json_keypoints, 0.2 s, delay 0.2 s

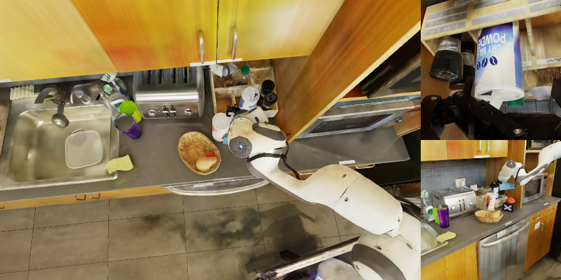R 781 154 196, 60 -40 -69, 55 84 0, 87. Camera 435 425 1095, 28 -9 -96, -33 -95 -1
{"arm": {"points": [708.5, 201.7, 279.7, 751.4, 109.4, 196.6, 810.1, 198.9, 196.3]}}

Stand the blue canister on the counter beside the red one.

{"arm": {"points": [734.6, 173.1, 252.2, 776.4, 81.9, 167.4, 835.0, 171.4, 167.5]}}
